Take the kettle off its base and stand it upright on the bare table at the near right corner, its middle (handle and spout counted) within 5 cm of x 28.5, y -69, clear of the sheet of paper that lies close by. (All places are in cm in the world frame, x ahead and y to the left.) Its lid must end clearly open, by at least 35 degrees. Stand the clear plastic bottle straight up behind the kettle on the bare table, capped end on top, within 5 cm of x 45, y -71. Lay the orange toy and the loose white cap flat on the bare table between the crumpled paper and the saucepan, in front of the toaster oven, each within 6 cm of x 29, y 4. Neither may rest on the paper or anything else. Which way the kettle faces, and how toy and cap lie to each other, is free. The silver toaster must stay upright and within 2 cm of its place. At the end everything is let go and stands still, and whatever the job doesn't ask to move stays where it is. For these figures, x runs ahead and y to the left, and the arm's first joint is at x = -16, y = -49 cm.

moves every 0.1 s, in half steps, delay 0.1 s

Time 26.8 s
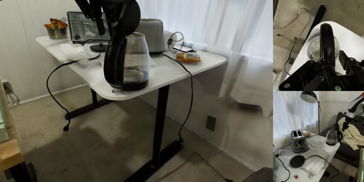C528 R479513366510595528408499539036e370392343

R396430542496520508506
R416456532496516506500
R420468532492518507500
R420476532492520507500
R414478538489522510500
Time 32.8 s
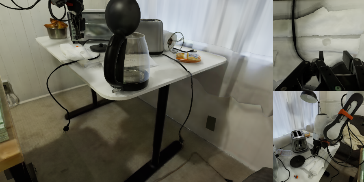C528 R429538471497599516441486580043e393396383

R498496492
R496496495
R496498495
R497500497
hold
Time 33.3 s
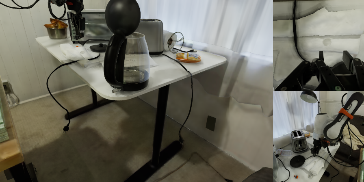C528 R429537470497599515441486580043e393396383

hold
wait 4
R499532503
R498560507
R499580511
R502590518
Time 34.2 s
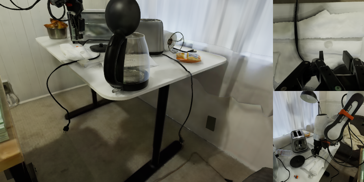C528 R428540469497599513440488579043e394397383

R503588522
R504578526
R505564530
R508550531
R510542530
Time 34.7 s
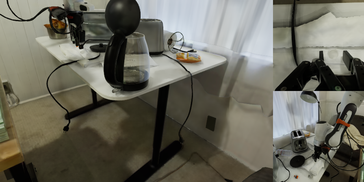C528 R427553469496599513441487579043e402402390

R510536530
R509534529
R509534527
R511536526
R510532524
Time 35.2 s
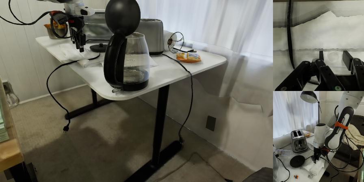C528 R427556470496599513441487579043e404404393

R512526524
R511520522
R511516522
R511516520
R511516520
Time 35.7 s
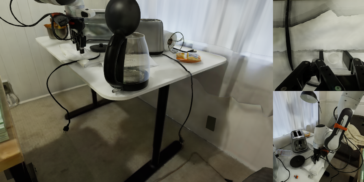C528 R427558471496599513441487579043e405405395

R507516517
R504512513503500501460
R502506508501500502460
R501502504500500500460
R502498499500500500469
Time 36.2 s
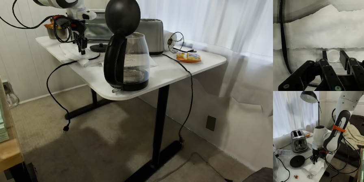C528 R428560473497599515441486580027e406407397

R499496496500500500476
R499496496500500500476
R499496496500500500476
R499496496
R499496496
R499496496
R499496496
R499496496
R499496496
R499496496
R499496496
R499496496
R499498496
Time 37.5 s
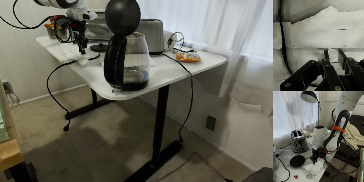C528 R428560474497599515441486580024e406407397

R499498496
R499498496
hold
hold
hold
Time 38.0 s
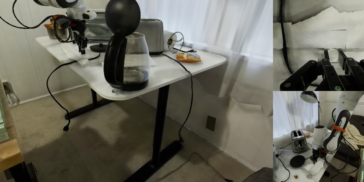C528 R428559473497599515441486580024e405406396

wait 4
R499462511
R499422521
R479418538
R460424551496498499490
R442444561494498500490
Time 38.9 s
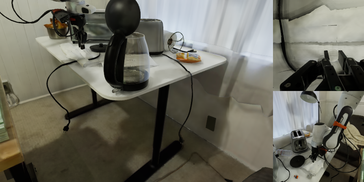C528 R427552476497599516441485580024e403404394

R451470550492500501490
R446488555492502501490
R446500560491502499490
R441506570489502497490
R455512561491502497490
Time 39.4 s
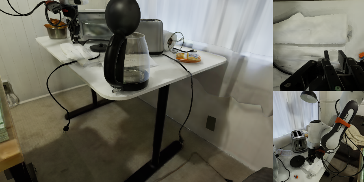C528 R414545486497599514440487579024e397402394

R454518567489502497490
R455522569489502497490
R451522577488502495490
R461522567491502497490
R458522570490502495490
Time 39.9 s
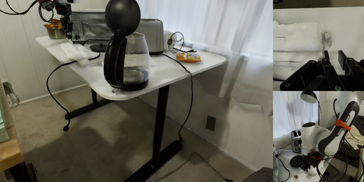C528 R404544495497599511440490579024e394404399

R458524570490502495490
R451524577487502494490
R461524567490502495490
R458524570489502493490
R458526572489502493490
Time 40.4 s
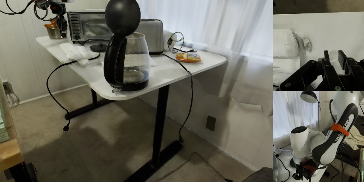C528 R392545505497600507440492580024e392409407

R452526579489504491490
R461526569489504493490
R458526572489502493490
R459528574489502491490
R452528581489502491490
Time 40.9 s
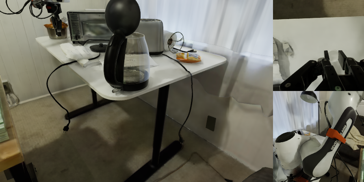C528 R382545514497600503440496580024e389414414

R464528571491502490490
R460540572491502490490
R460550572493502490490
R459556574493504490490
R468554565493504490490
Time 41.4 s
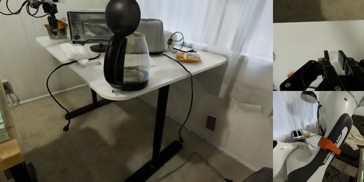C528 R372547525497600500440498580024e385421421

R481564552493502490490
R495568542494502489490
R502568533496502489490
R505566528497502490490
R504558524497502490490
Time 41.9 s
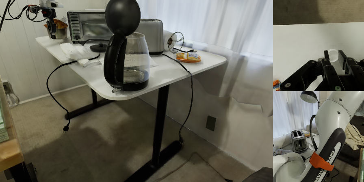C528 R366554531498600498440500580024e383430428

R505550523499502490490
R505544523499502490490
R505542522499502490490
R504542520499502490490
R506544519499502490490
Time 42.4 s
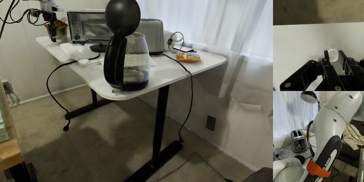C528 R365559533497600498440500580024e382435431

R507540517498502488490
R509534516498502488490
R509530514499502490490
R510526511499502490490
R512524511499502490490
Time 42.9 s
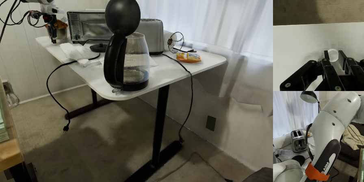C528 R364561533497600498440500580024e381437432

R511524509499502490490
R507524508499502490490
R504518505498500494519
R501510504499500496519
R503500501499500498519
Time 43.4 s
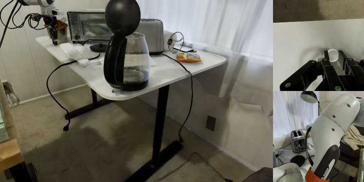C528 R365564535502600498441503581027e380439433

R504498499500500500512
R503496497
R501496496
R501496496
R499496496
R499496496
R499496496
R499496496
R499496496
R499496496
R499496496
R499496496
R499496496
R500498494
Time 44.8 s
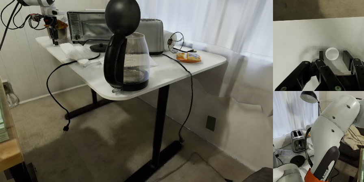C528 R366564535502600498441503581043e380440433

R498498494
R498500494
R498500494
hold
hold
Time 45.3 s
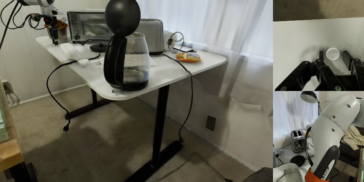C528 R366564535502600497441503581043e380440433

hold
hold
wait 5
R504462499500498500500
R507424496
R536402474501482502500
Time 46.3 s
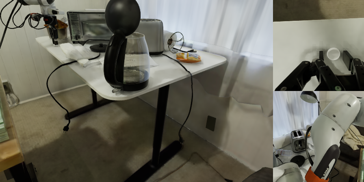C528 R366562535502600498441503580043e381438432

R564394446498470501500
R582414427496462501500
R587434417496462501500
R577454420496464501500
R572466430499464503500
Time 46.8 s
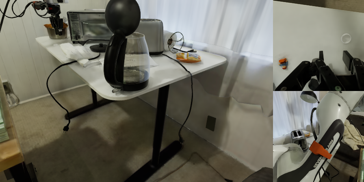C528 R378547528502600499426502568043e386425424

R572474443501462502500
R566478458503466503500
R574484468503464503500
R574488476503464503500
R572490483505466503500
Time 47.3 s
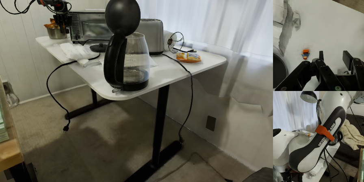C528 R393542518501600497413502549043e392417416

R550494492504476501500
R541496497504480501500
R532496502504482501500
R531496505504484501500
R531496505504486501500
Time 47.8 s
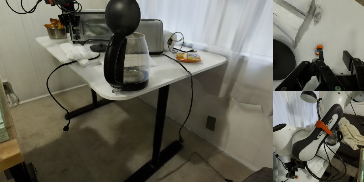C528 R403542515500600498406501535043e396416414

R529496505504488501500
R525496507504490501500
R524496509504492499500
R522496510506492498500
R522496510506492498500
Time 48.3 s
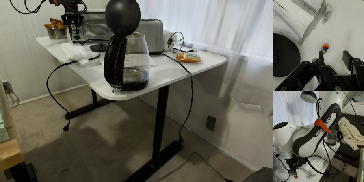C528 R408542513499600498404500527043e399416413

R518496509504492499500
R514496510504496499500
R509496510
R507496510
R506496511
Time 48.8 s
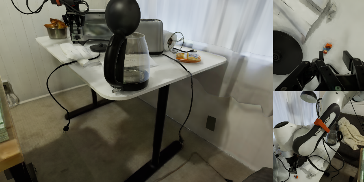C528 R409542513499600498403500525043e399416412

R506496511
R506496511
R505498509
R504500507
R503500503
hold
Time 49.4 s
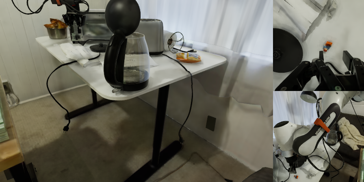C528 R410541514500600500403500524043e399416412

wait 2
R501530504500502500500
R499560504500506500500
R499584504500508500500
R501596504500508500500
R503592503500508500500
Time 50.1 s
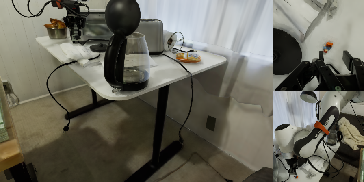C528 R410546515499600500403499525043e400418414

R501578504499506498500
R502560506499506498500
R502546508499506496500
R503538510499506496500
R503534510499506496500
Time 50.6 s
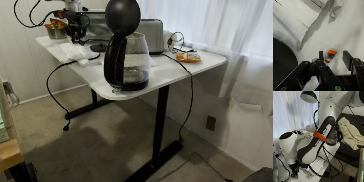C528 R409558514498600500404498526043e403423418

R504534511
R504534511
R506536513
R506532513
R506526513
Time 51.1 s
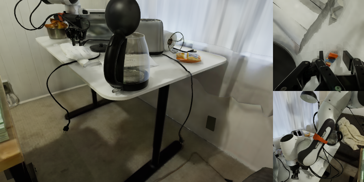C528 R409561513498600500404498527043e403425419

R506520513
R504516513
R504516513
R504514511
R502512508
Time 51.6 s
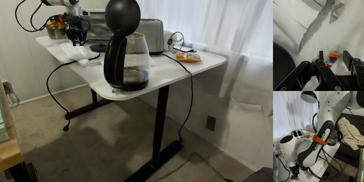C528 R410563514499600500404499528043e402426420

R501508504
hold
R502498499500500500460
R501496497500500500460
R501496496500500500460
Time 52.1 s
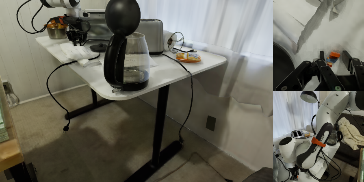C528 R410564515500600500404500529036e402428421

R499496496500500500469
R499496496500500500475
R499496496500500500475
R499496496500500500475
R499496496
R499496496
R499496496
R499496496
R499496496
R499496496
R498498494
R498498494
R498500494
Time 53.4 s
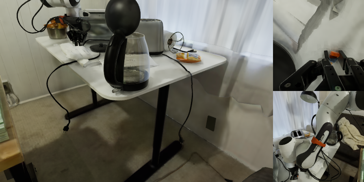C528 R410564516500600500404500529025e402428421

R499500496
hold
hold
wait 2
R490462503
R478424505
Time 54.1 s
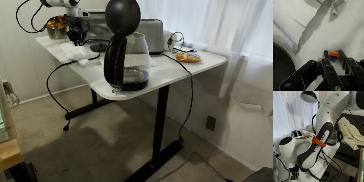C528 R410564515500600500404500529025e401427421

R451426510498506501490
R423440510496512501490
R404466508495516504490
R415490504495514504490
R415504504495516504490
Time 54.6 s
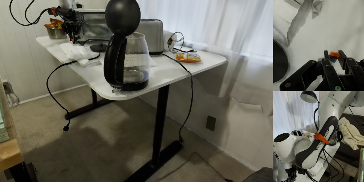C528 R399553519502600503406501533025e397422419

R416512508493520504490
R416512513495522504490
R425514514495518504490
R437526514495514504490
R452536513495508504490
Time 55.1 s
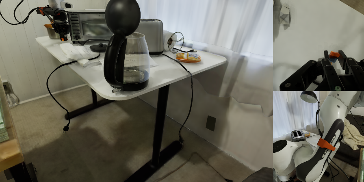C528 R384554520502600502409500542025e391422421

R465542515495506504490
R472544517495504504490
R476540523497504503490
R479534526
R480530528
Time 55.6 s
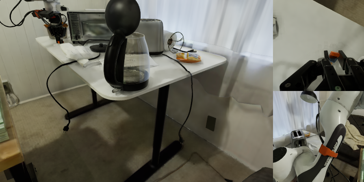C528 R380558519501600500410501544025e389424423

R480530530
R480530530
R482530529
R486526528
R492522526
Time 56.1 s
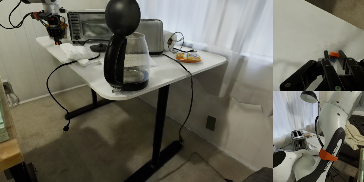C528 R377560520501600500410501544025e388426424

R493518525
R495516525
R494514521
R495510516
R495506510501502502518
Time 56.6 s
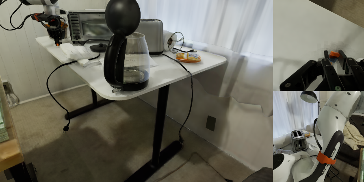C528 R377563522501600500411501545025e387428426

R499500504501500502518
R500496500501500502518
R501496497500500500512
R503496495
R502496493
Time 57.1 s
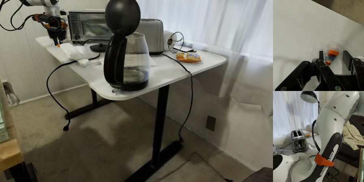C528 R376563524500600500411500546043e387430427

R502496493
R500496494
R500496494
R500496494
R500496494
R500496494
R500496494
R500496494
R500496494
R501498496
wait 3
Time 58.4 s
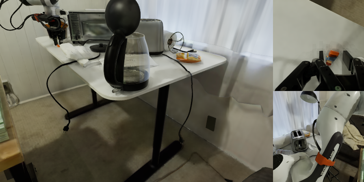C528 R376563523500600500411500546043e387429426

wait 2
R504464499
R508426498
R539402483498500492500
R571390465495500485500
R588404453493500479507
